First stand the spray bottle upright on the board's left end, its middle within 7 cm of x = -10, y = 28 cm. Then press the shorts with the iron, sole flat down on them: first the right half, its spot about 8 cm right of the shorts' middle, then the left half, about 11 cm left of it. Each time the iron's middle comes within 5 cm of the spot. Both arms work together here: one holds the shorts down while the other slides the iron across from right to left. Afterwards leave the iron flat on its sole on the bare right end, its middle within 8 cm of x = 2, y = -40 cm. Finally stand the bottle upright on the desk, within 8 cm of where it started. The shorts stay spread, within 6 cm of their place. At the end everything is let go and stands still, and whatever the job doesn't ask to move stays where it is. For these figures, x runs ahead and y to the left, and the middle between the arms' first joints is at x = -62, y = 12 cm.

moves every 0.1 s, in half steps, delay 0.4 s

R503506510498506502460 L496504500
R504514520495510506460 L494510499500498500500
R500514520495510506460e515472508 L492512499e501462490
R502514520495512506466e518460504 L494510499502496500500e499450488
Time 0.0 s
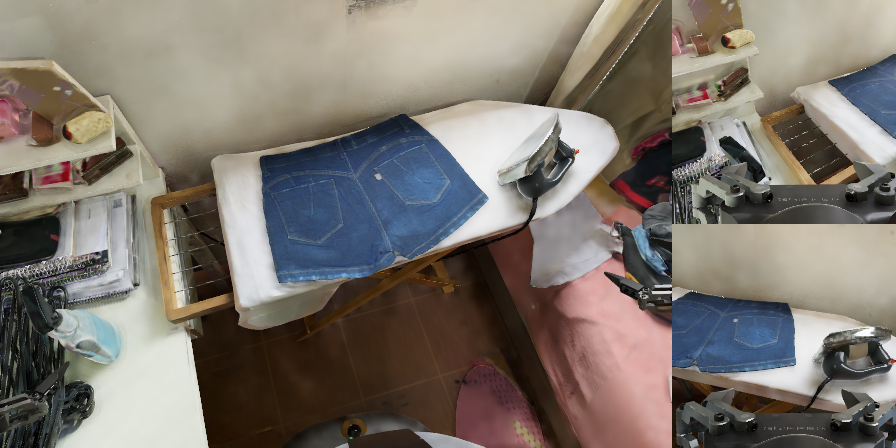C566 R617666309457561567585502553103e637637170 L399665274519559579597500477104e425635134

R506520519493512505478 L494512497
R502520522493512505488 L496510498
R502518524495512506500e517474514 L498510500500498498500e496468498
R500512518497508506500e517458510 L496508500e496458496
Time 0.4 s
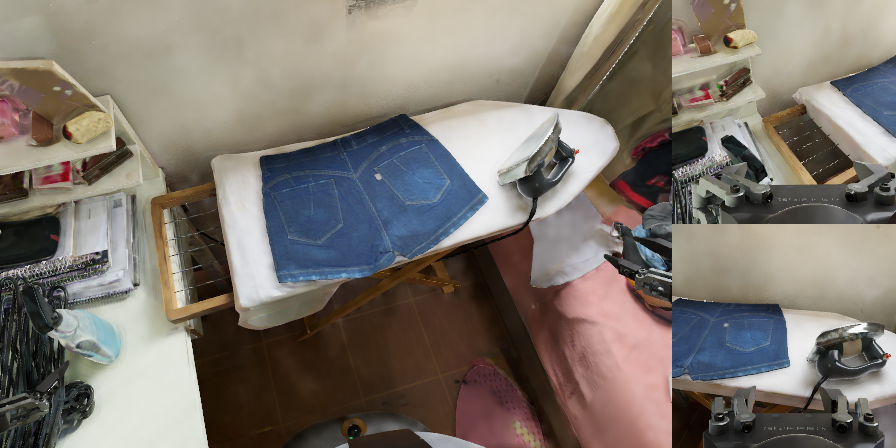C566 R618668313460561569588506546059e639636172 L398666275518558580598500478104e425632133

R503520514494508503500 L496512496
R508518521493512505500 L492508499500498502500
R504518524495512508500e518472520 L492510499
R506518525495514506500e520460520 L494510499500498500500e498474500
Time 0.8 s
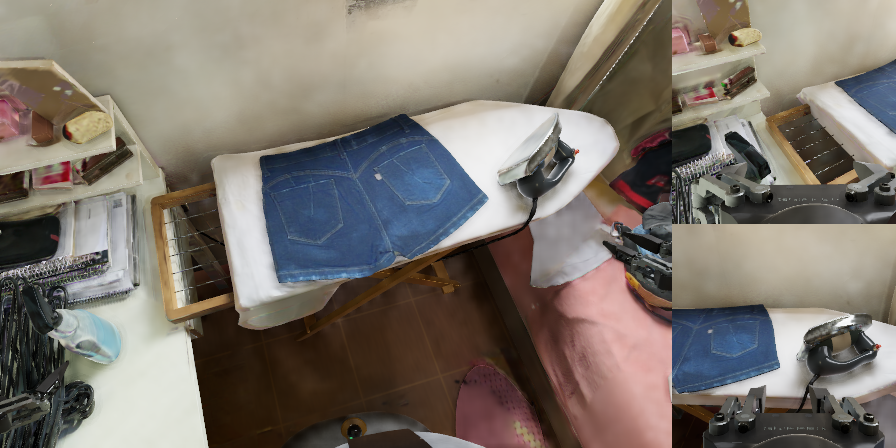C566 R618671318463561570592511538043e642632174 L397668274517557580598500480104e425627132

R508524519493514505500 L494510499e496468500
R503512512496508504500 L496510498
R503512514496508504500e516466520 L494506499500496500500
R504514522495510506500e520454526 L494508499
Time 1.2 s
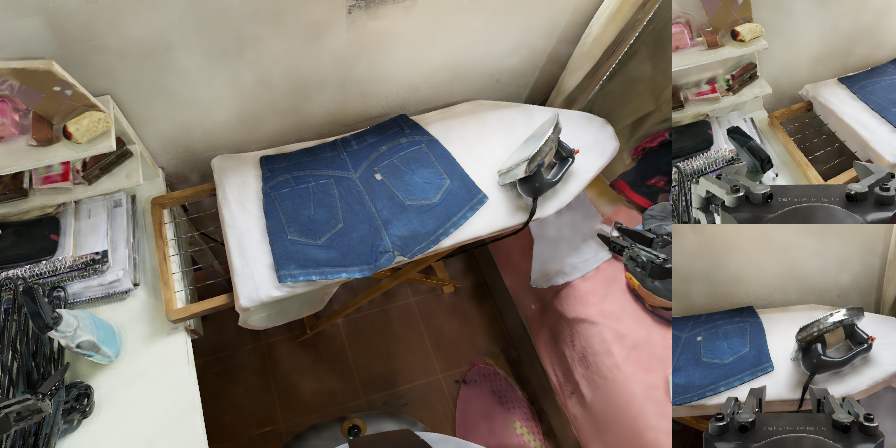C566 R619674323467562571594516530043e645628177 L396670274516558580598500481104e425624131

R506522521493512505500 L496510500e500488500
R508520523495512506500 L494510501502498498500e498486500
R506518523495512506500e517470532 L492514499500496498500
R504510517498508504500e516458526 L494510497
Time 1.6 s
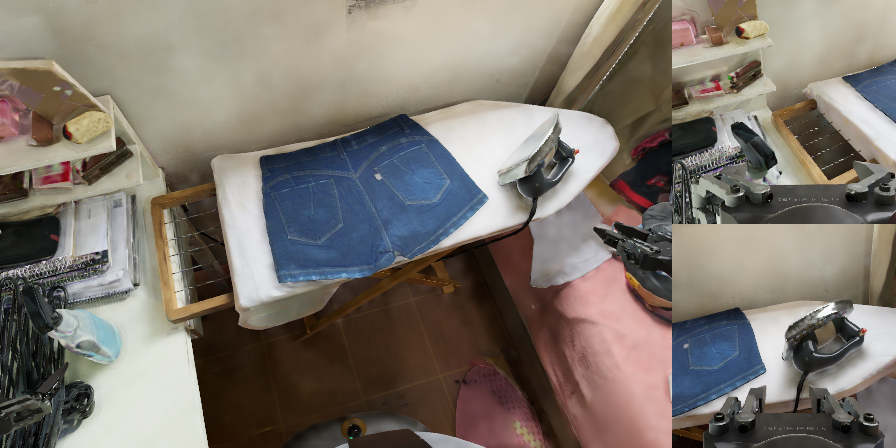C566 R620677327470563571595521521043e648622182 L395671274514558580598500483104e425620131

R505514513496508502500 L496508498
R508518519496512504500 L494510499500496500500
R504518524495512506500e515482536 L492512499
R506516525495512508500e514478538 L496512500
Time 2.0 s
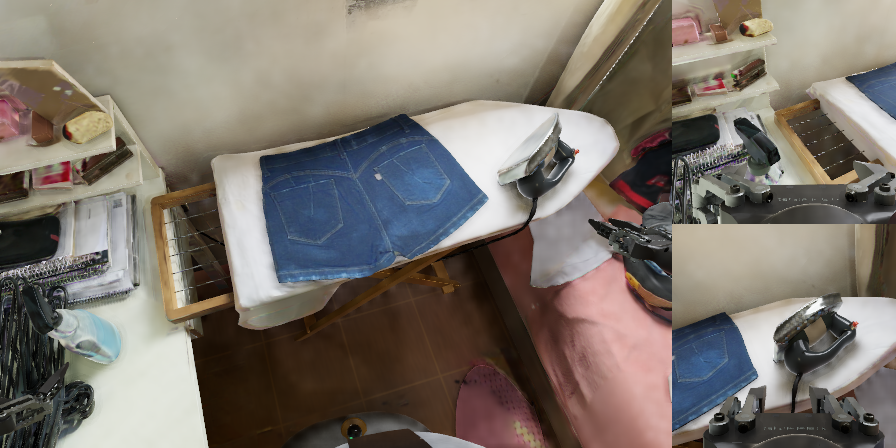C566 R621680331473564572596525514043e651618187 L394673274513557581599500484104e424619131

R508518523493512505500 L494510499502498500500
R508512517496510502500 L494508499
R504512517498508504500 L492508499
R504514520495512506500 L492512499500496500500
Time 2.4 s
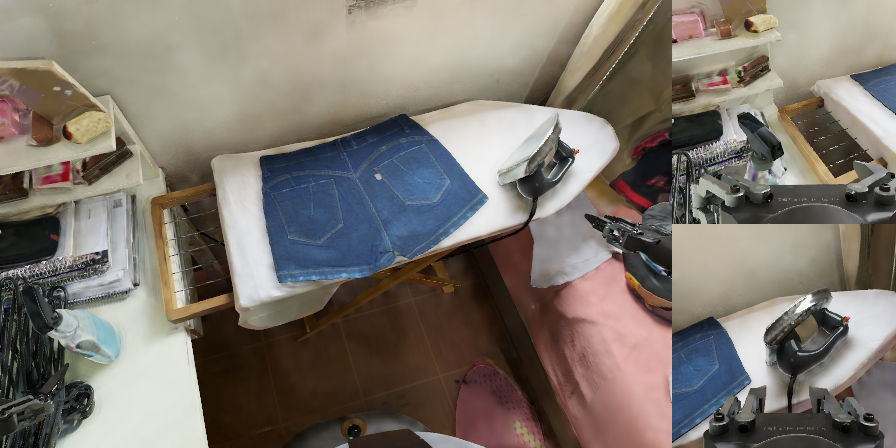C566 R622683335476565572595530504043e654614193 L393675274512557581599500486104e425619131

R506518525495514506500 L490514501
R503516526495512506500e510494537 L492512499502496500500
R508518525495512506500e508494537 L490512501
R506510517498508504500 L494510499
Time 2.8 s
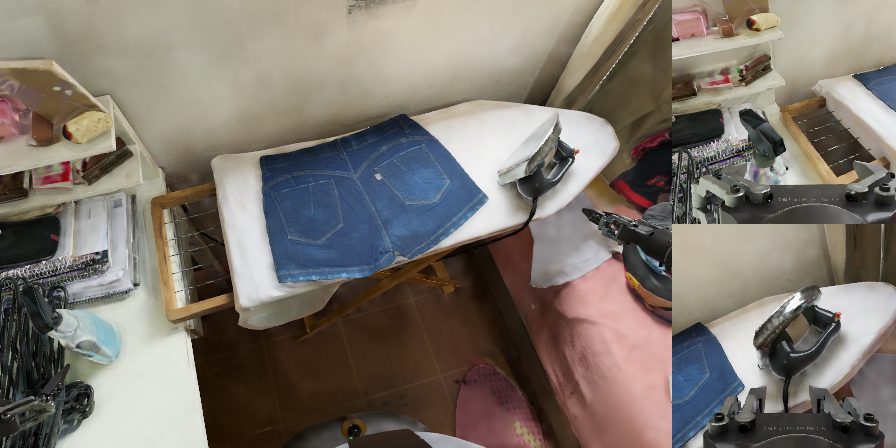C566 R623686338480567571595532497043e655613197 L392676274511557582599500487104e425620131

R507512515496508504500 L494510499500496500500
R508516521495512506500 L492510499
R505516527495514506500 L494512499500496498500
R508518525495514506500 L492512501
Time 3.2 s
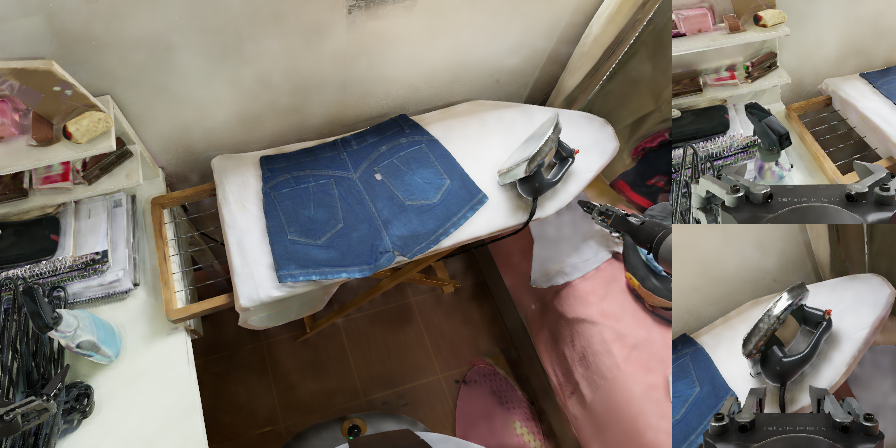C566 R624689343483568571593536488043e657613204 L390679274509556582599500489104e425620131

R506516525495512506500 L492514501502496500500
R506512517498508504500 L492508501
R506512517498508504500 L494508499
R508516521495512506500 L492510499500498500500
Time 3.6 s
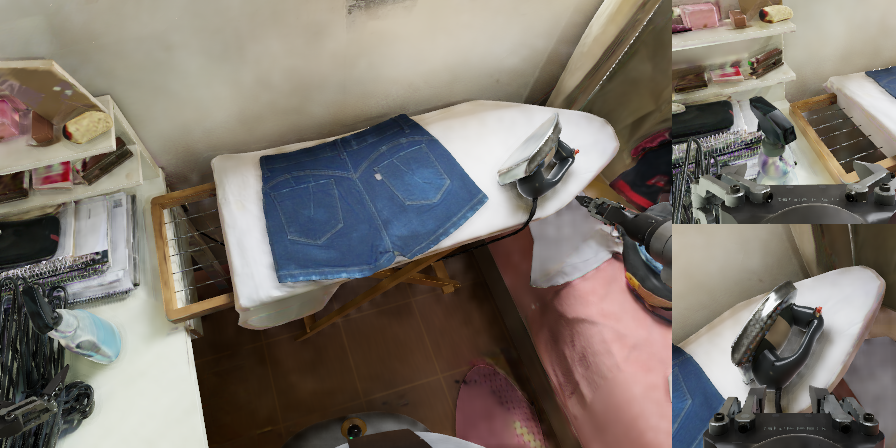C566 R625692347486570570590539479043e658613210 L389681274507556582600500492104e425621131

R506516525495514506500 L492512499
R508516525495514506500 L492512501502496500500
R508518525495512506500 L492512501
R506510519498508504500 L494510499
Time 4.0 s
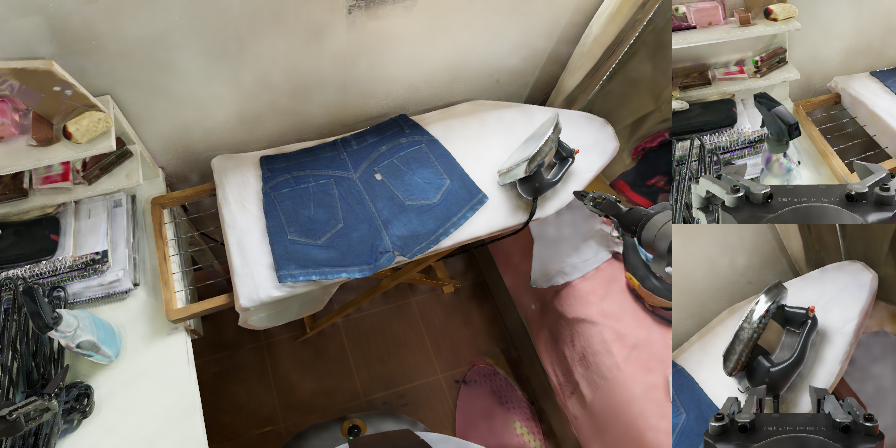C566 R626695351489571569587541472043e659614215 L388683274506555583600500493104e425622131

R506510517496508504500 L492508499
R506512519496510504500 L494508499500498500500
R506512521498512504500 L494508499
R506514517496510504500 L494508499500496500500
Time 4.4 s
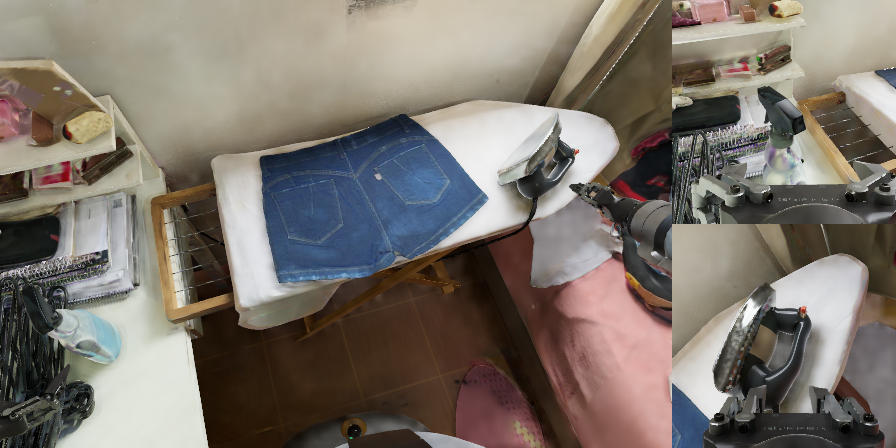C566 R626698356491573568582544463043e659614223 L387685274504555584600500495104e425623131

R506512517496508504500 L494508499
R506510517498508504500 L498506500
R507510513498508502500 L498504502
R505508511498506502500 L496504502502498500500
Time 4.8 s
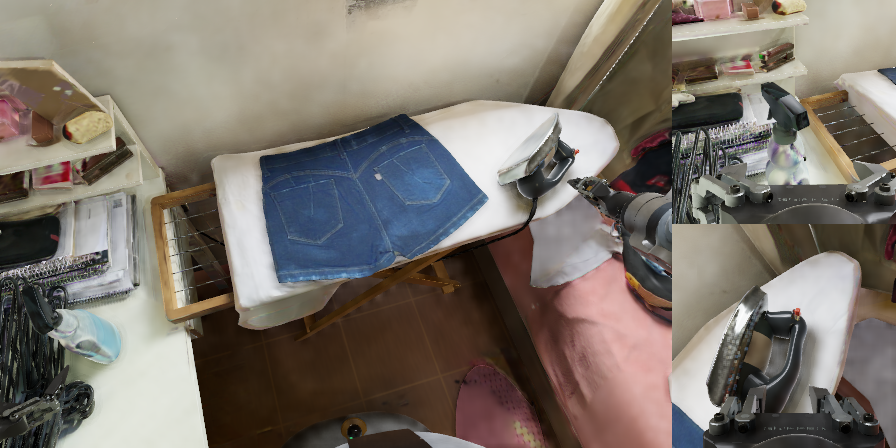C566 R627700359494575566578545456043e659614228 L386686274503555584600500496104e425623132

R505508511498506502500 L496506500
R505508509498506502500 L496506500
R503508508498504502500 L494506499
R505508509498504502500 L494506499
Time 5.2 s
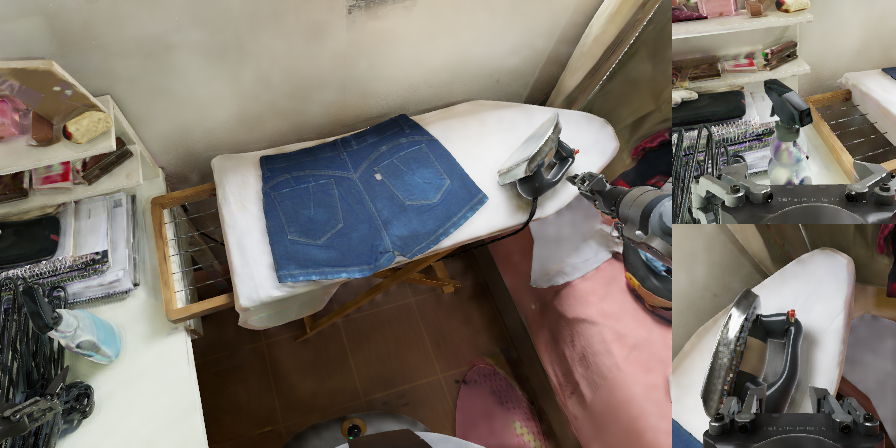C566 R628702362495576565574546451043e659613232 L385687274502555584600500497104e425624132

R505508509498506502500 L496506500
R505508507 L498504502500498500500
R503508506498504502500 L496504502
R505508507498506502500 L498504500
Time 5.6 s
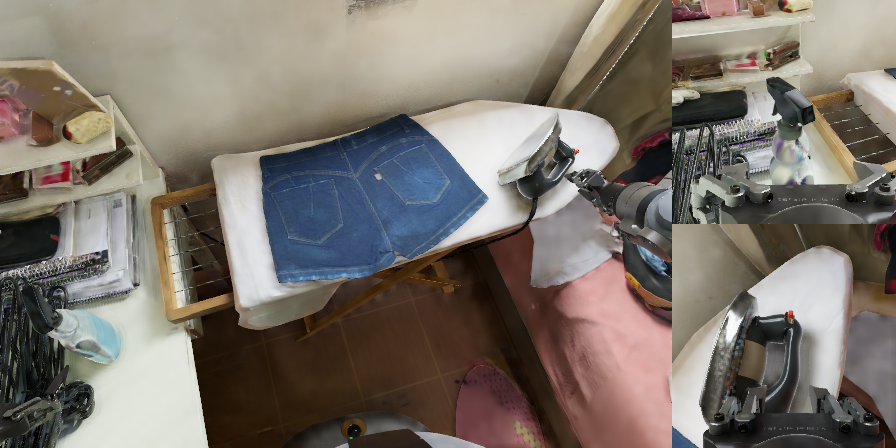C566 R628703364496577564572547448043e659613235 L384688274502554584600500498104e425624132

R503508508 L498506500
R503508506498504502500 L498506500500498500500
R503508506498504502500 L498504500
R505508507498506502500 L498504500
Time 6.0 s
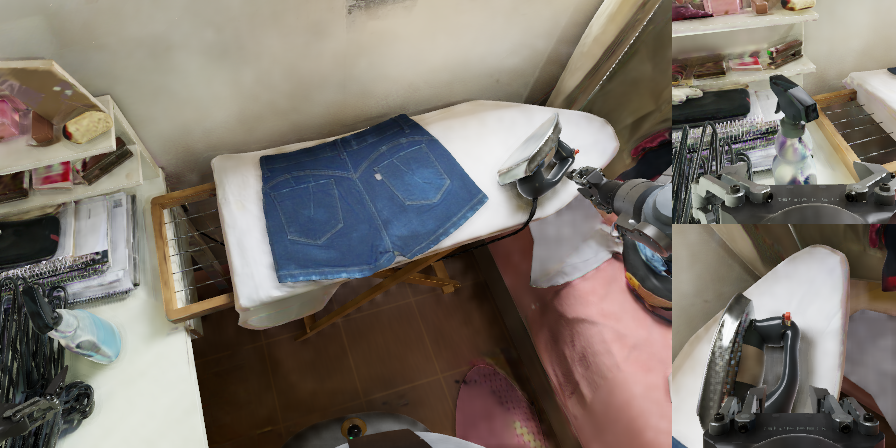C566 R629704365497577563569547446043e658613237 L384689274501554584600500499104e425624132

R504506504
R504504500
R502502500
hold
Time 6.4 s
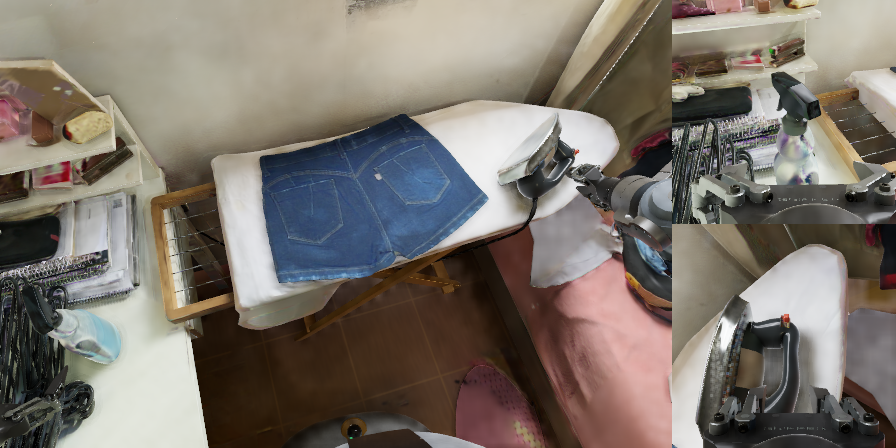C566 R629705367498578563567547443043e658613240 L383690273500554584600500500104e425625132

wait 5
L501506512502500500479
L500512522502500500479
L499516526500500500484
L498514522500498500495
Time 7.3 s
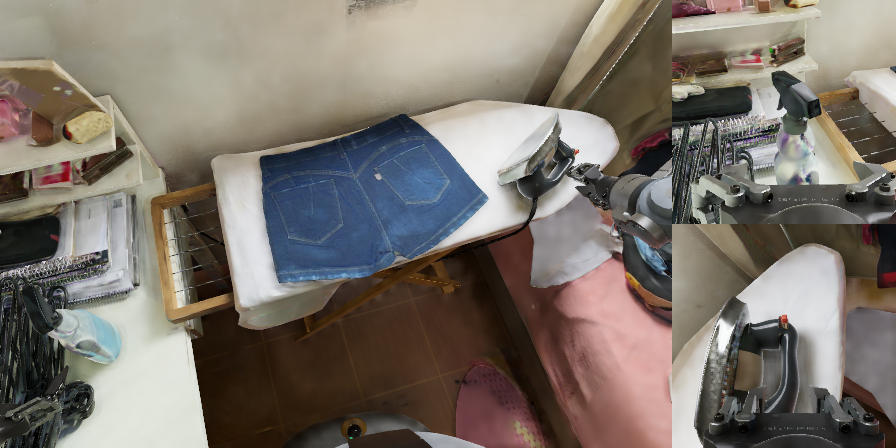C566 R629706367498578562566547442043e658613241 L383690273500554584600500500104e424625132

L500514522
L500516524
L499516526
L500514522
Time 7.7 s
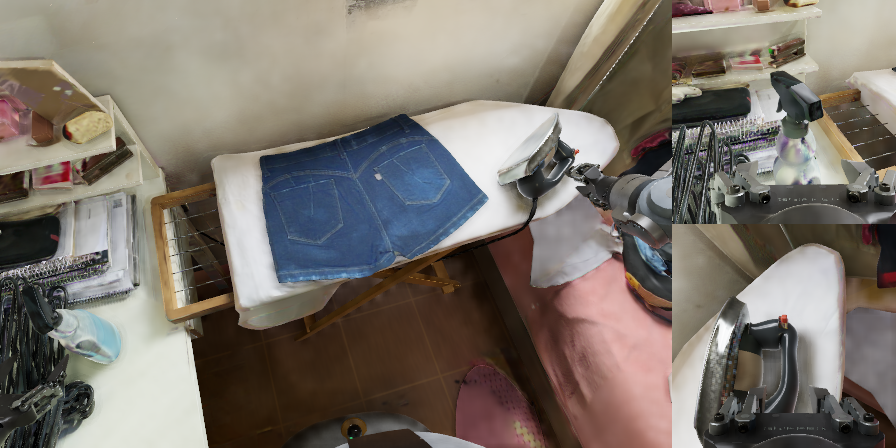C566 R629706367498578562566547442043e658613241 L383692278500553585600500500083e421627135

L500514520
L500512520
L498510518
L499506512
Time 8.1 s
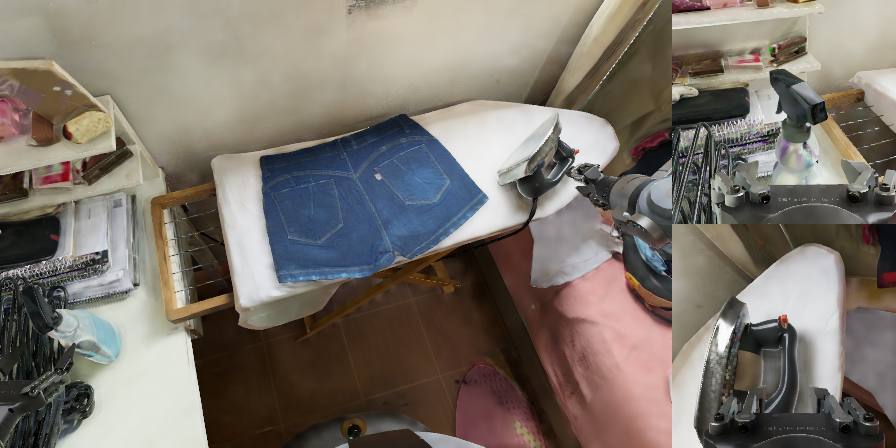C566 R629706367498578562566547442043e658613241 L383695283500553585600500500083e417629137

L499506510
L499506512
L499506512
L499506512
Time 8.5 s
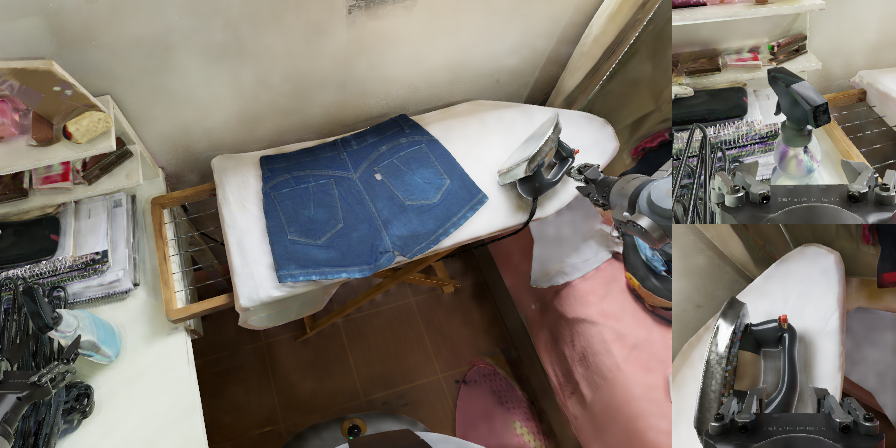C566 R629706367498578562566547442043e658613241 L383697286500554584600500500083e414630140

L499506510
L499506510
L499506508
L499504508
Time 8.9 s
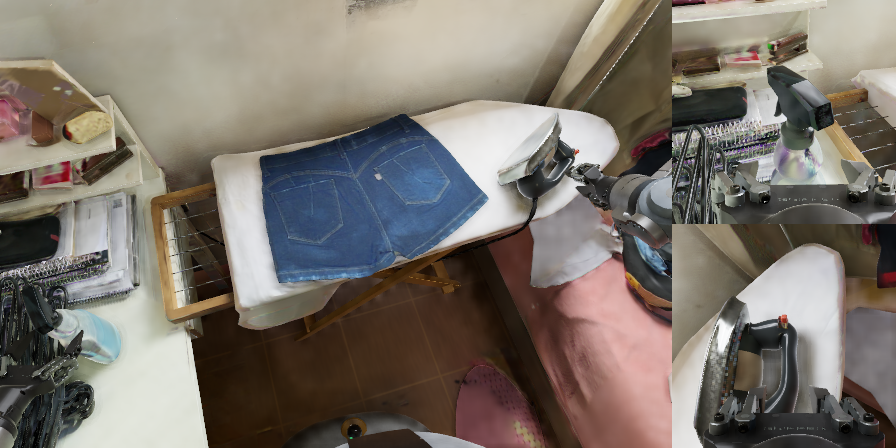C566 R629706367499578562566547442043e658613241 L383699289500554584600500500083e412631142

L499504508
L499504508
L499504508
L499504508
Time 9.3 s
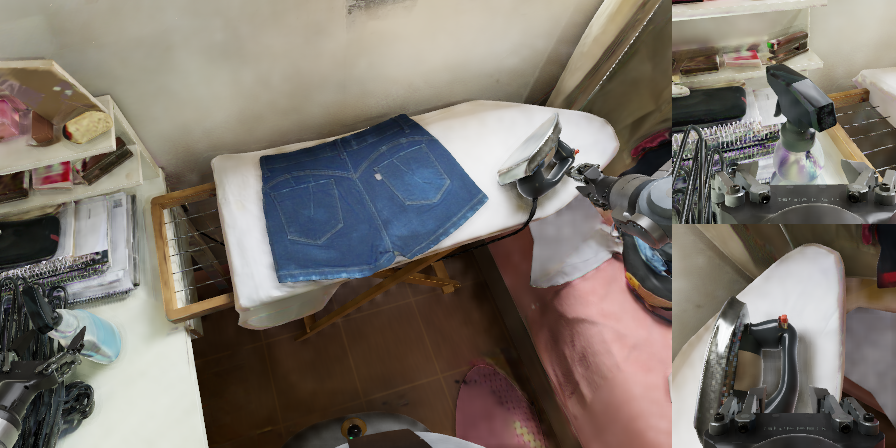C566 R629706367499578562566547442043e658613241 L383700290500554584600500500083e410631144

L499504508
L499504508
L499504508
L499504508
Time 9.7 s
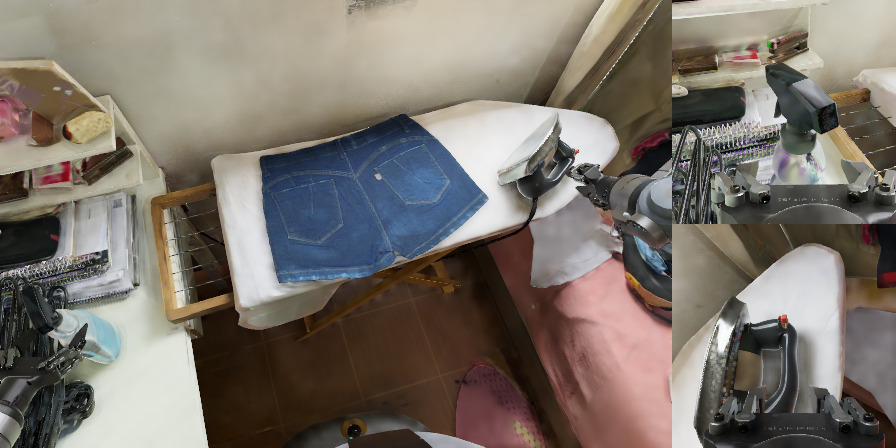C566 R629706367499578562566547442043e658613241 L383701292500554584600500500083e409632145

L500502504
hold
hold
hold
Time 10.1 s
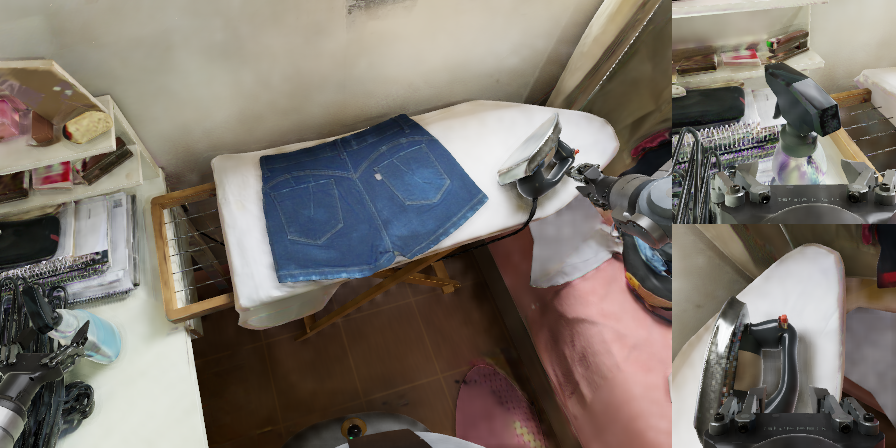C566 R629706367499578562566547442043e658613241 L383702294500554584600500500083e408632146

L500500500500500500460
L500500500500500500460
L500500500500500500460
L500500500500500500460
L500500500500500500460
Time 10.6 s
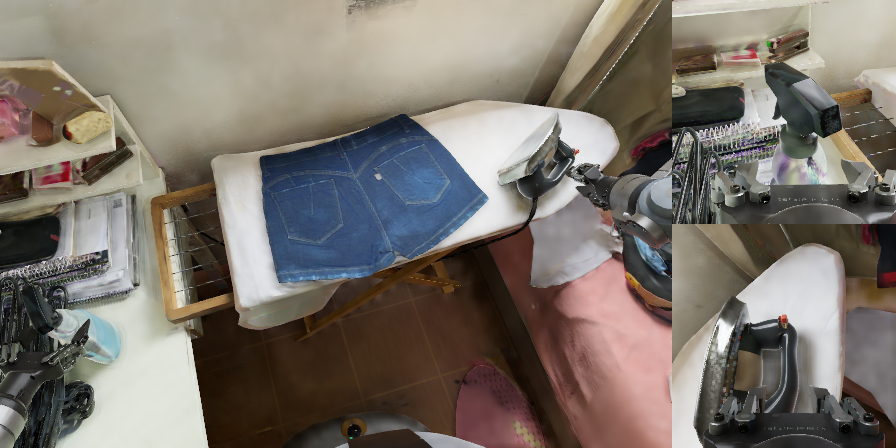C566 R629706367499578562566547442043e658613241 L383702294500553584600500500078e407632147

L500500500500500500460
L500500500500500500460
L502478500
L502456502
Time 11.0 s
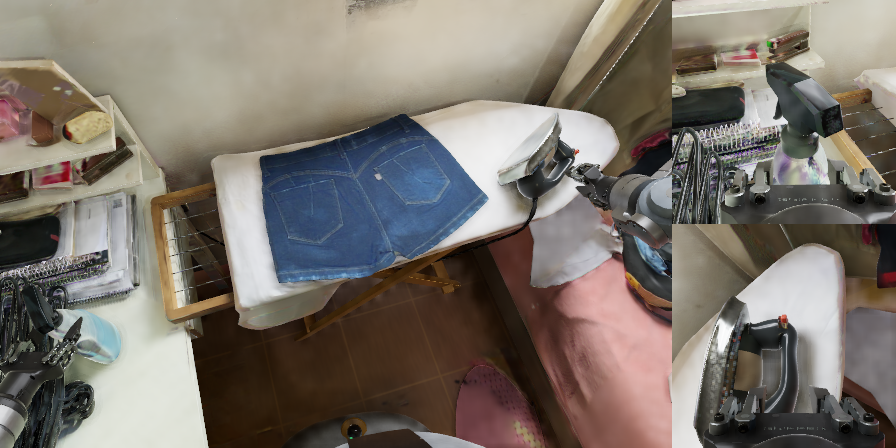C566 R629706367499578562566547442043e658613241 L383702294500553585600500500051e407632147

L511426513
L520412518
L532408525
L535412530
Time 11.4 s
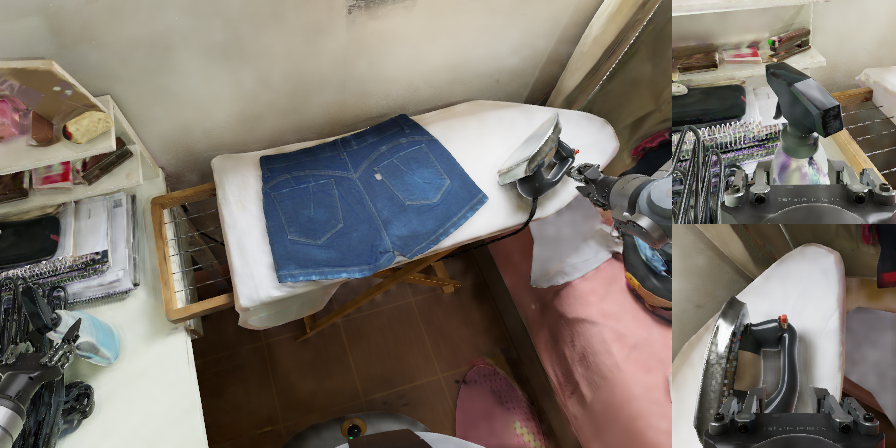C566 R629706367499578562566547442043e658613241 L383700293499554584600500501051e408632146

L535424530
L531436527
L520462516e487480507
L509480509e489478505
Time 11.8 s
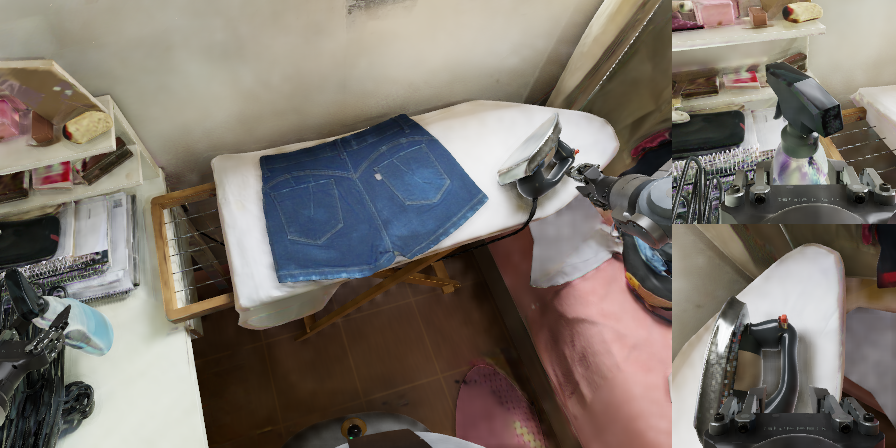C566 R629706367499578562566547442043e658613241 L386686296499555584600499502051e409631145

L502496502
L502494502
L500492504
L500492504
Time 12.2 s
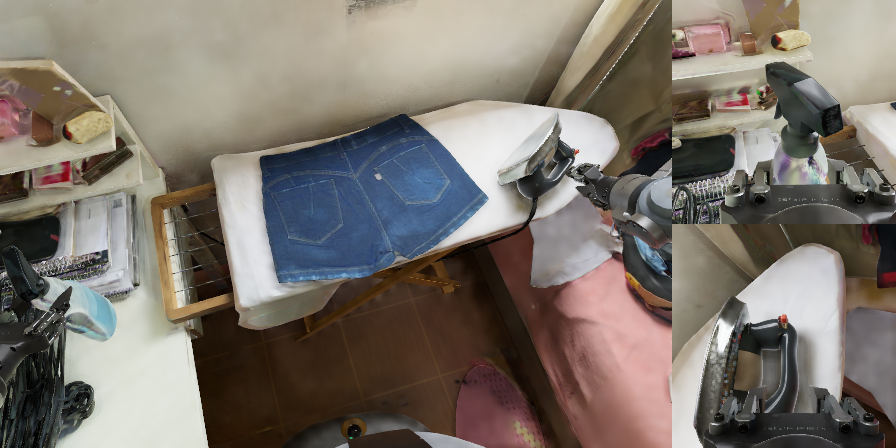C566 R629706367499578562566547442043e658613241 L390676300500554584600500501051e408630146

L502494502
hold
L505496509e493498507
L515492530502504500490e476490524
L533484556502510502490e455480546
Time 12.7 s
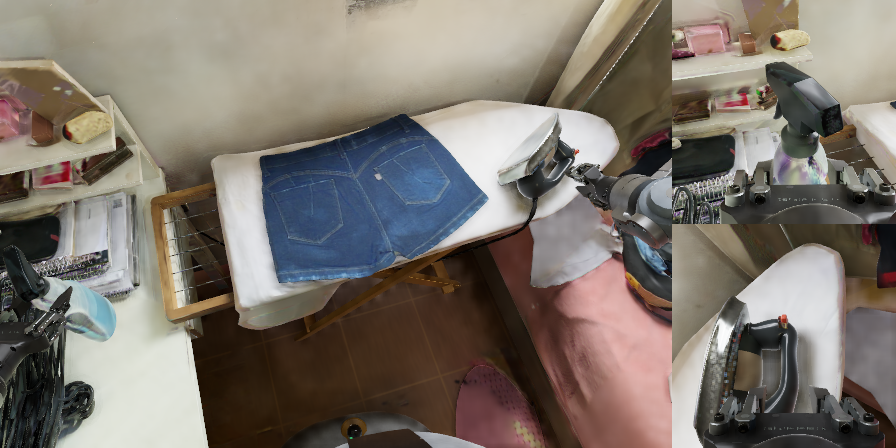C566 R629706367499578562566547442043e658613241 L391676300500554584600500501051e407629146

L550480579504512504490e439472570
L567478597504512504490e431466592
L592484606504514502490e428464613
L612488608502516502490e433462630
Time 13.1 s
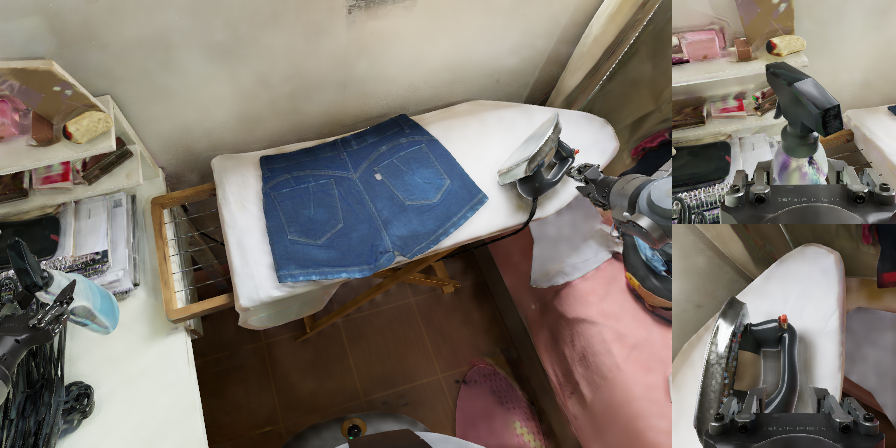C566 R629706367499578562566547442043e658613241 L393675304501553585600500499051e404627150

L629498601500516502490e441464643
L639504592500516500490e455468648
L643510579498516498490e471474648
L641520560494514497490e484480641
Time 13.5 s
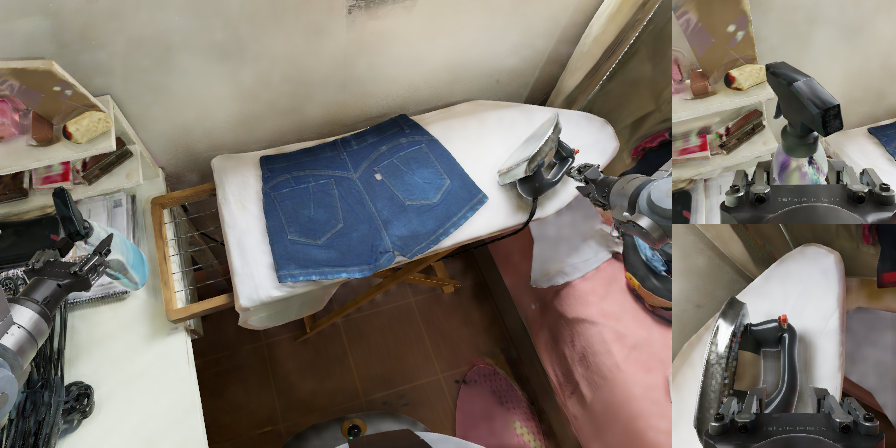C566 R629706367499578562566547442043e658613241 L408670324507551586599502490051e391621170

L624520545494510499490e495482628
L605518533496508500490e503486607
L581518518496506500490e508492579
L547516509e505496547
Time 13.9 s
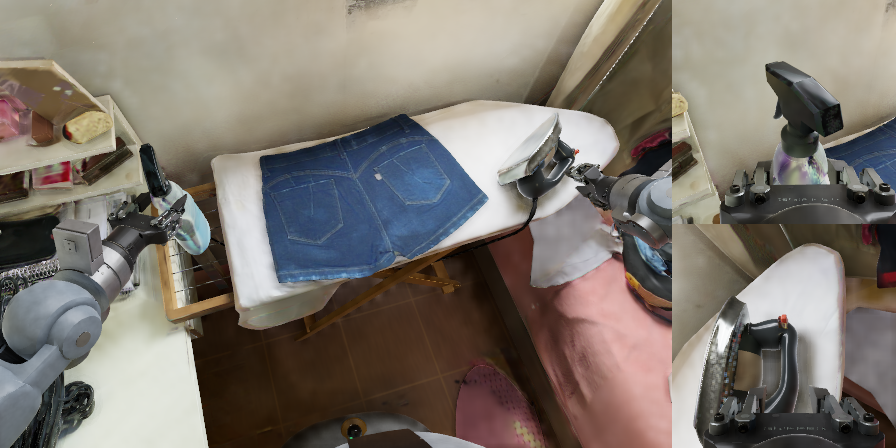C566 R629706367499578562566547442043e658613241 L437671342517551584598501480051e382615199

L516508504e502500516
hold
hold
hold
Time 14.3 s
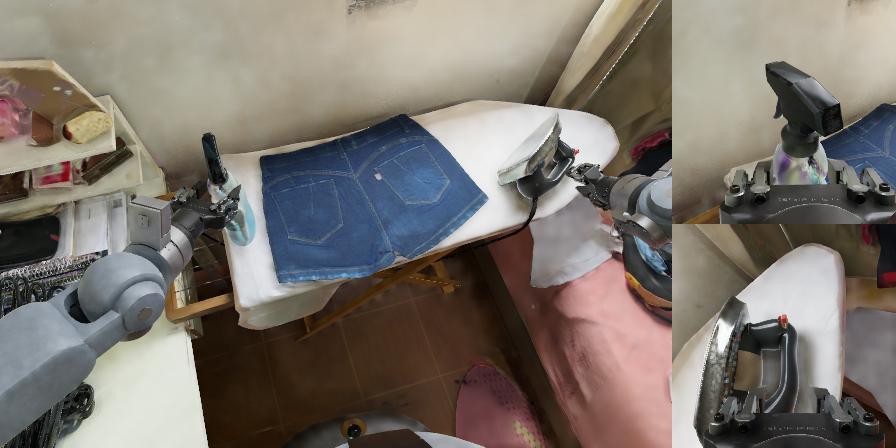C566 R629706367499578562566547442043e658613241 L456675348522554582597500475051e382612219

hold
R501510506 L498504502
R501520512 L498510500
R503528514 L500514500
R503522512 L500514500
R503520512 L500512500
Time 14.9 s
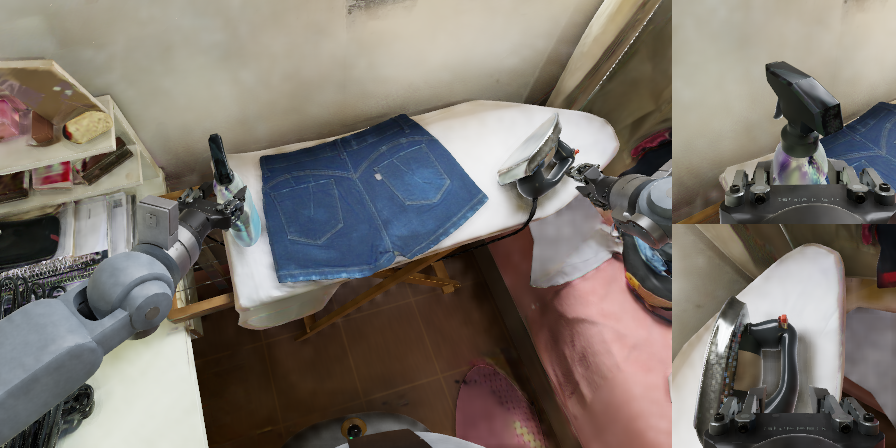C566 R629706368498578562566547442043e658613241 L458675348522554581597500475051e383612221

R503522514 L498512500
R503524514 L500514500
R503522514 L500512500
R503518512 L500510500
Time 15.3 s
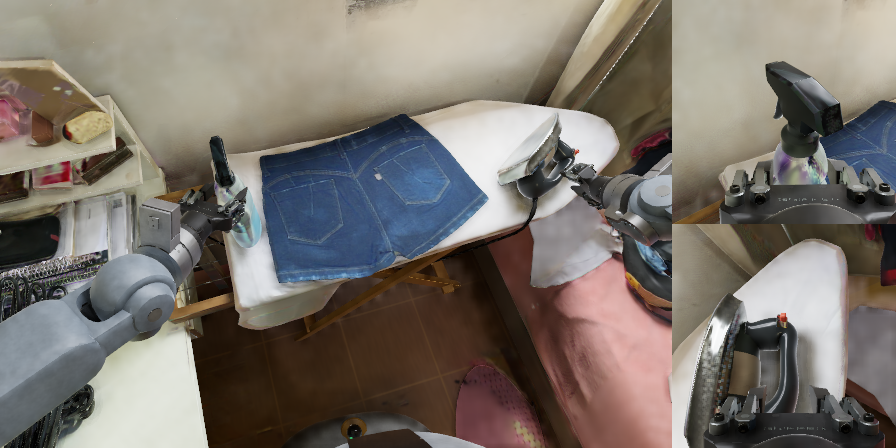C566 R629710370498578562566547442043e657613245 L458677348522554582597500475051e383613221

R503518510 L500510500
R503516510 L500510498
R501514510 L500510498
R501512508 L500510500
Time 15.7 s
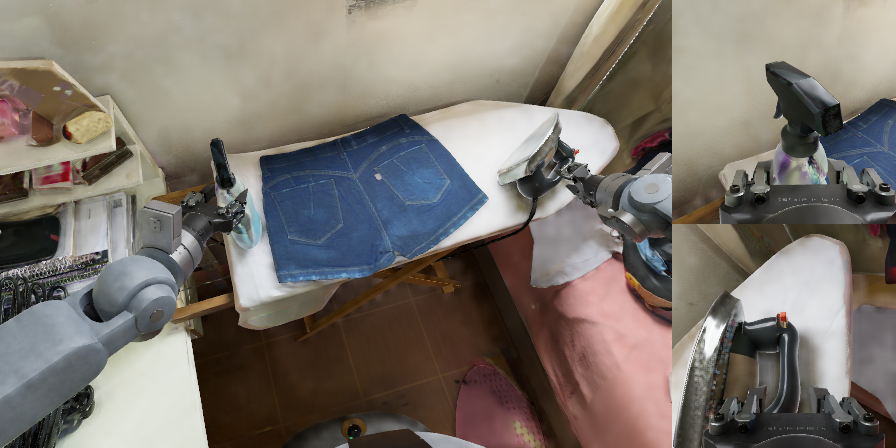C566 R629714373498578562566547442043e656614250 L458679349521554582597500475051e383613222

R503512506 L500510500
R503510506 L500508500
R501508506 L500508498
R499508506 L502508498
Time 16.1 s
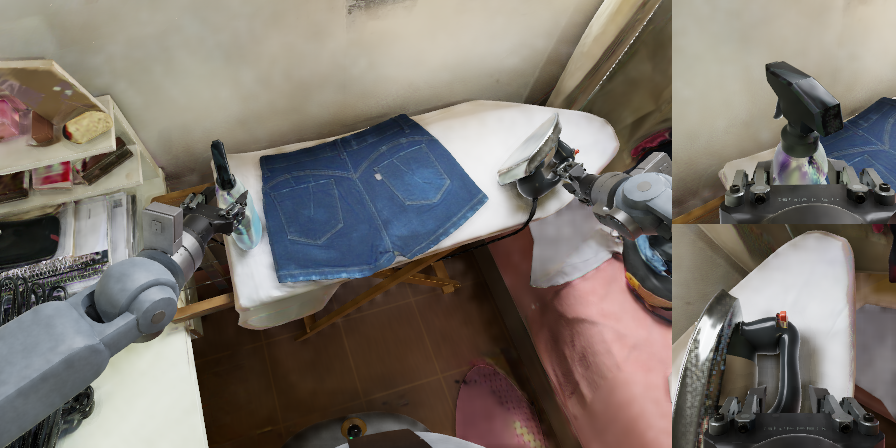C566 R629717376498578562566547442043e654614253 L457680349521554582597500475051e383613222

R499510506 L502508498
R501510506 L500508500
R502508504 L500508500
R502508504 L500508500
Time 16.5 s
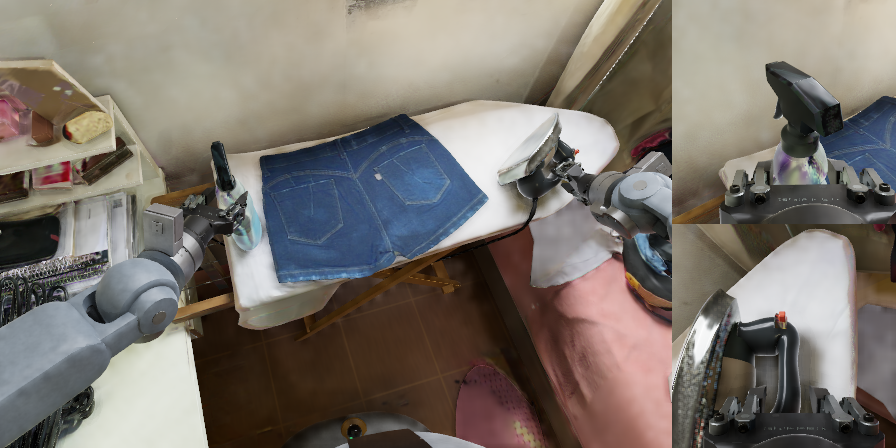C566 R629719377499578562566547442043e654615255 L457681349521554582597500475051e383613222

R501508506 L502506498
R501508506 L500506500
R501508506 L500508500
R502508504 L500508500
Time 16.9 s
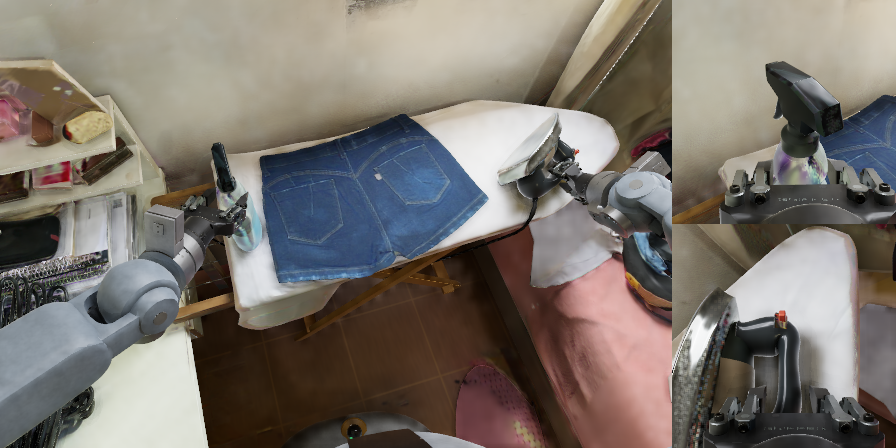C566 R629720378499578562566547442043e653615257 L457682349521554582597500475051e383614222

R502508504 L502508498
R500506500 L502504498
R500506496 L502504498
R500506496 L500504498
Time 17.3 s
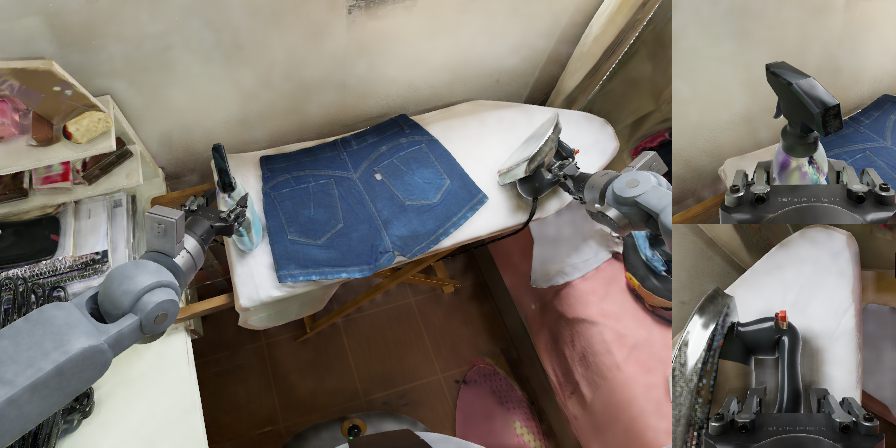C566 R629721379498578562566547442043e652615258 L457682349521554582597500475051e383614223

R500506496 L500504498
R500506496
R500506496
R500506496
R500506496
R500506496500500500460 L500502500500502500526
R500504496500500500460 L500502500500502500526
R498502496498500500469 L498502500500500500523
R498500498500500500472 L498500500500500500508
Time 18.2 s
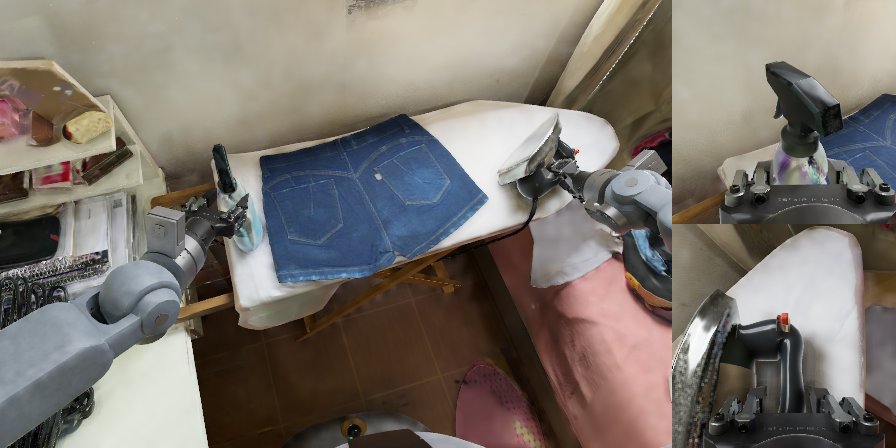C566 R629722380499578563566548442042e652616259 L457683349521554582597500475051e383614223

R498500498500500500472
R498502498500500500472
hold
hold
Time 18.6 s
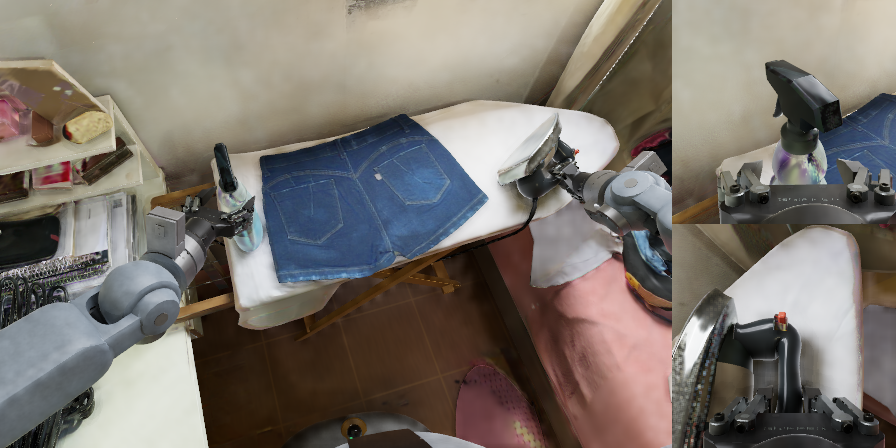C566 R630722380499578562566547442029e652616259 L458683349522553582597500474075e383614223

R500496502494494495490
R501492506491490491490
R502486516488484483490 L499496494
R502480522484478478490 L495492485
R499472528484476476490 L498488480
R499470532486476475490 L500486480
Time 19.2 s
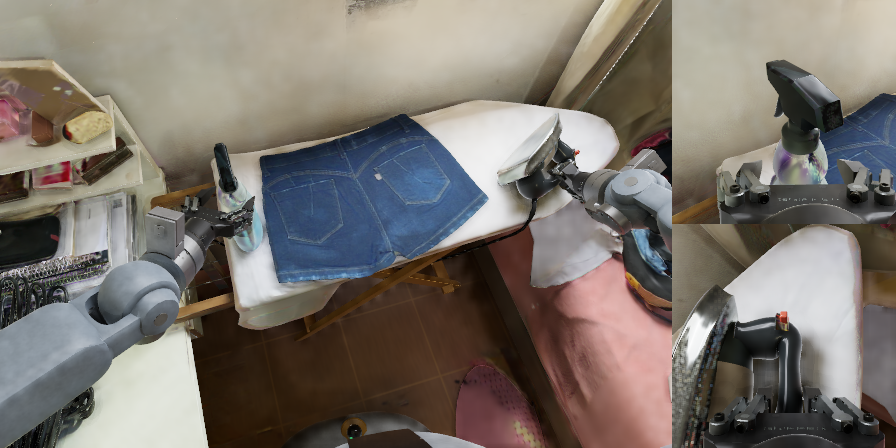C566 R630722380499580560569545442029e652615260 L458683349522553582597500474076e383614222

R498480524493486485490 L503490488
R498480524495488487490 L503490488
R497476526494482483490 L502488482
R497476526494484483490 L502488484
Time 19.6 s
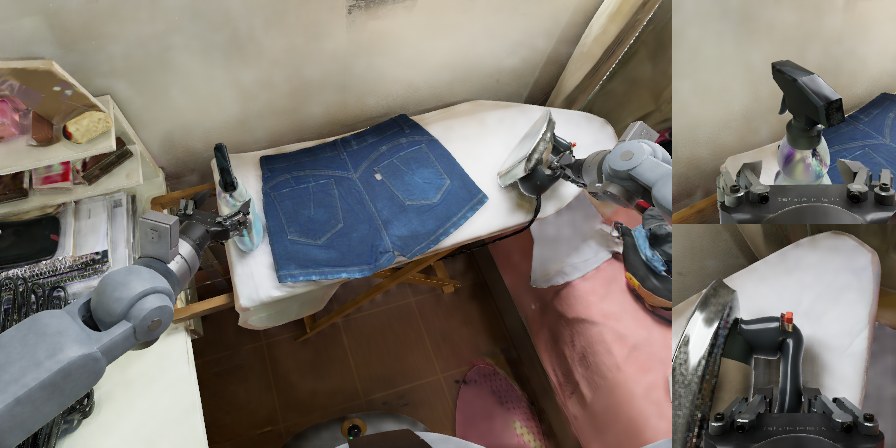C566 R629720382503586550583526450029e649614265 L456682346522554582597500474076e382614219

R495474528494484481490 L502484480
R493468533494478475490 L499480474
R488466537495474473490 L497476470
R484468537495474473490e464470543 L499474470
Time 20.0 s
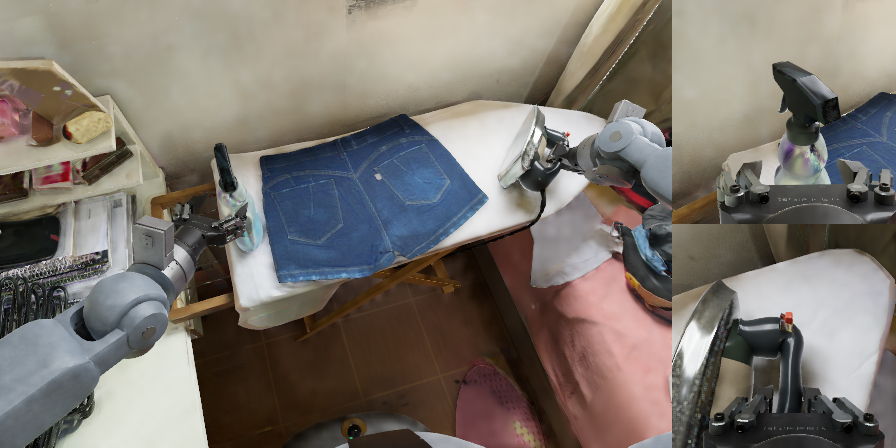C566 R629717385508589545590513459029e645612271 L455680343522554581597500474076e382614215

R483472532496478476490e464468541 L501478472
R483474530498478478490 L505484472
R484478522498482484490 L504488476500502500500
R482480520500484484490 L504490476498504500500
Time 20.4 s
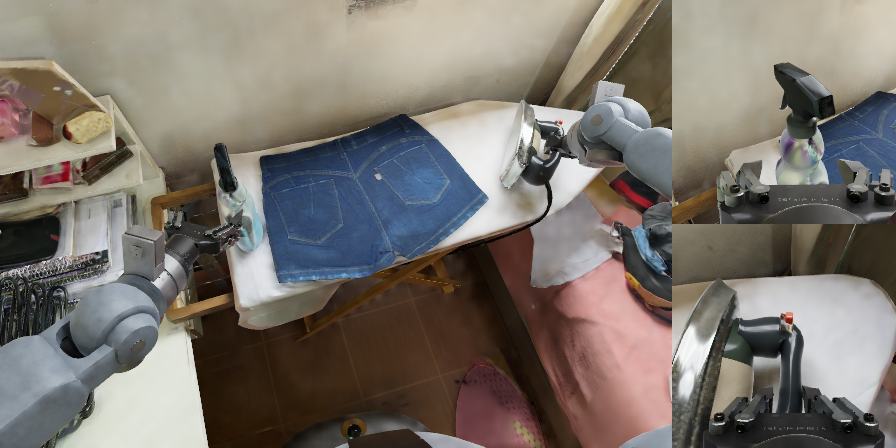C566 R627713390516589542596495474028e641610278 L454677338522554581597500474076e381614208

R480480522500482482490 L505488474
R480480520500482484490e469466525 L504488476
R476482518500480482490e465460525 L507490475500504502500
R474480518502478478490 L507492473498504502500
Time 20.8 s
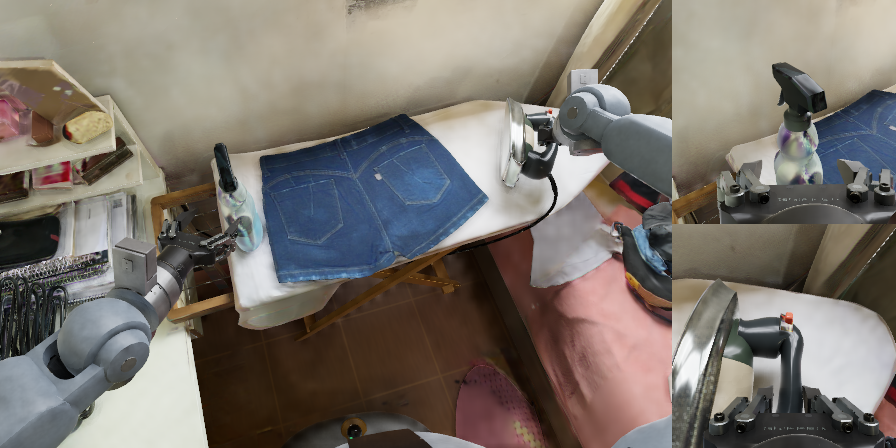C566 R625710393524588542597479488028e635605284 L453675333522555581596500474076e382614201

R476484516502482484490 L506492479
R477488512501484486490 L512504485498506500500
R475486512502482484490e468466517 L515516489498508502500
R473486511504480484490e464458519 L513522489496506502500
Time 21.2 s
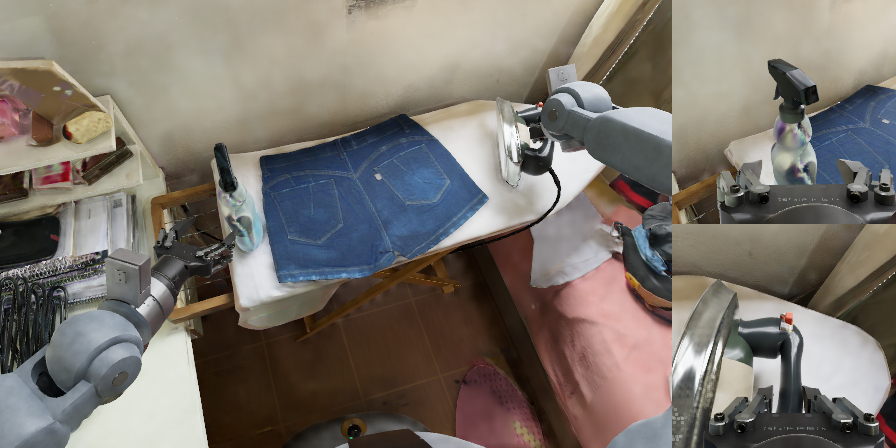C566 R622707396530584545594466501028e630600288 L453674328523556580596500472076e382615195

R473488507504480484490 L515524487496506502500
R471490505504480482490 L515524489496506502500
R471490505504480484490 L515526489496506502500
R472492503504480484490e471472511 L515524489496506502500
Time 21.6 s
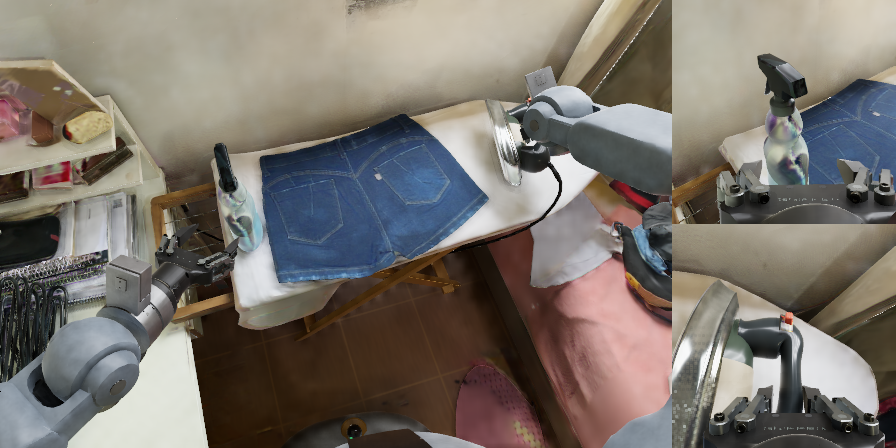C566 R618705398535580550588454512028e626597291 L455675325525557578595501469076e382615193

R472494501506480484490e467468513 L515526489496506500500
R474494499504480484490 L515524489496506502500
R474496497504480484490 L513526491496504502500
R474496495506480484490 L515526491496506502500
